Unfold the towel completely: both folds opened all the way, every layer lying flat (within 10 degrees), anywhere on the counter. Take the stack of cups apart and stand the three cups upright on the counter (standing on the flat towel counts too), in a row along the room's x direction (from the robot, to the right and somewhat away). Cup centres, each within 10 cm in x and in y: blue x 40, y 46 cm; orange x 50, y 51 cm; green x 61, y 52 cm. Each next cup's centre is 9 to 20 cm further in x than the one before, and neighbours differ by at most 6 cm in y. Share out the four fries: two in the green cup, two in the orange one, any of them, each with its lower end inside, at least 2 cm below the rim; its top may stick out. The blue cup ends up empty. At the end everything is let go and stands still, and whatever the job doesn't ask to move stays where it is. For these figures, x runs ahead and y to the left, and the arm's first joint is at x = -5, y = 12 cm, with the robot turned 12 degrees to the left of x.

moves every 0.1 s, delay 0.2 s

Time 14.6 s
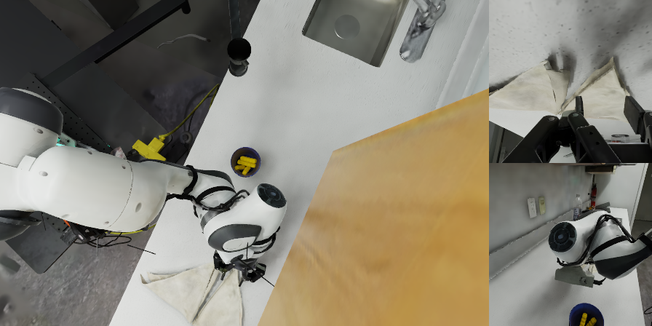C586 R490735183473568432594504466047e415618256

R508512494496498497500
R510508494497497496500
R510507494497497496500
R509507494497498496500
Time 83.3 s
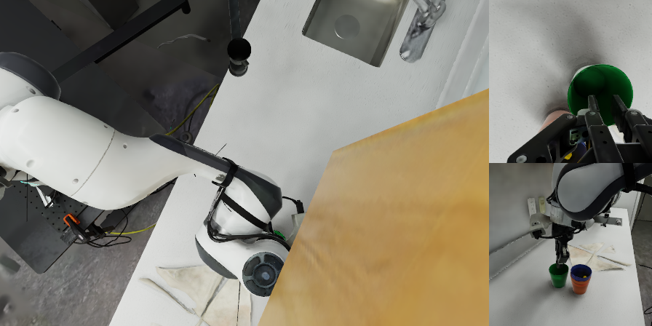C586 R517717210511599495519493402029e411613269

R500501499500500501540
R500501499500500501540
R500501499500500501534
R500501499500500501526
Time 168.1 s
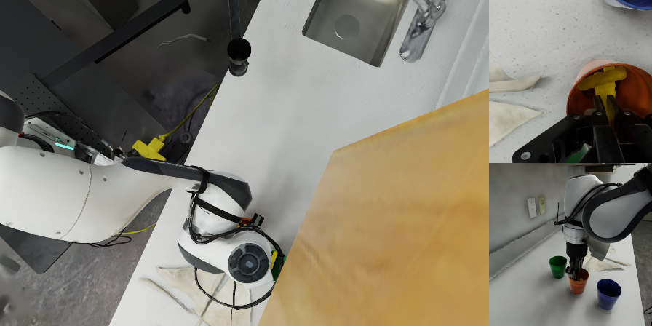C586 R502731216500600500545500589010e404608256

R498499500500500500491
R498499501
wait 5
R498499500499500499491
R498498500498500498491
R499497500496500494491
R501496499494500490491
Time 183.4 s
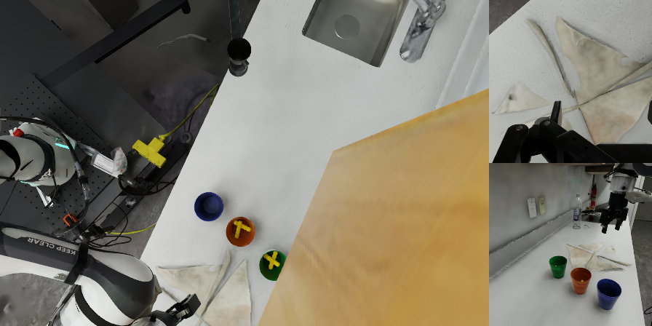C586 R460698178505600498586497552088e369592252

hold
hold
hold
hold
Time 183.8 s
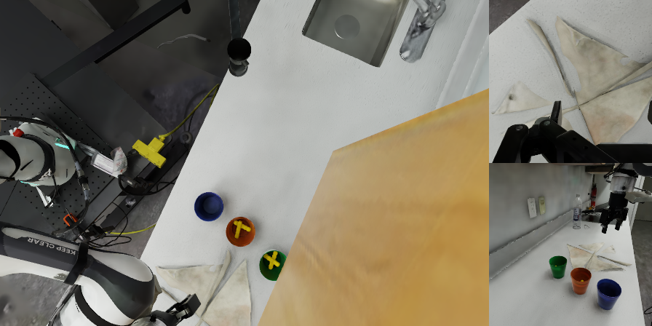C586 R460698178505600498586497552088e369592252

done
